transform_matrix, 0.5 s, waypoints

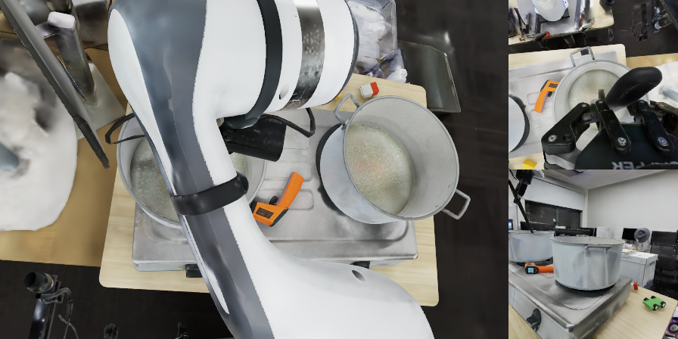R 467 154 452, -31 8 -95, 20 98 2, 34. Camera 306 200 983, 24 -24 -94, -5 -97 23
matrix: -0.927 0.203 -0.315 0.467 0.186 0.979 0.082 0.154 0.325 0.018 -0.946 0.452; gripper: 0.034

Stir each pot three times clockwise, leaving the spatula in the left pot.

matrix: -0.855 0.303 -0.422 0.423 0.311 0.949 0.052 0.125 0.416 -0.087 -0.905 0.462; gripper: 0.000
